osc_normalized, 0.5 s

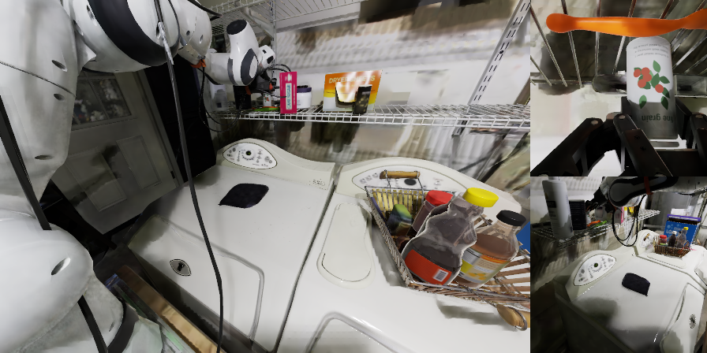R 884 125 370, 77 13 -63, -17 99 0, 40. Camera 62 -322 441, 74 44 -51, 48 -87 -6

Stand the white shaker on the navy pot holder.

[-0.481, -0.075, 0.068, 0.002, -0.001, -0.034, 0.98]
